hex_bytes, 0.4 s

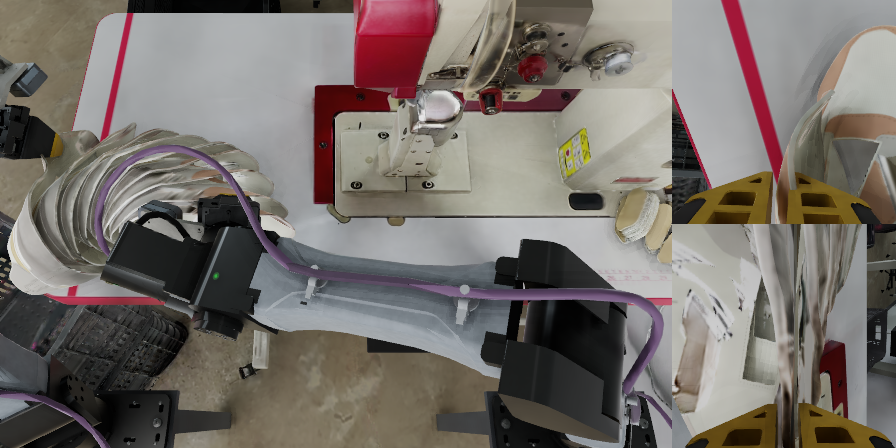R -127 555 241, -10 64 76, 13 -75 65, 5. L -409 610 366, 46 87 18, 87 -41 -28, 3. Camera 697, 0 93 37, 100 0 0

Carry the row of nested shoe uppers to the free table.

8008008007FD7F97FFFF480C80A806800800800FFF
